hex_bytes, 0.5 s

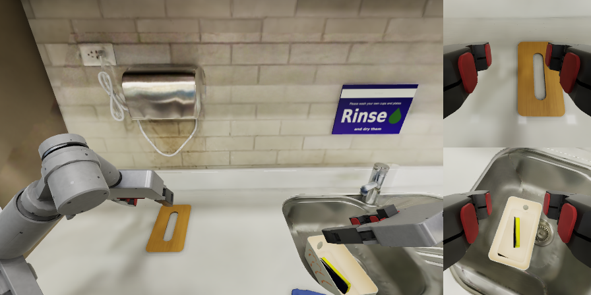R 389 541 496, -27 74 61, 91 0 40, 106. L -251 494 582, 0 77 64, 100 4 -4, 106. Base. Camera 606, 0 44 90, 100 1 0

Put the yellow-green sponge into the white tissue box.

done
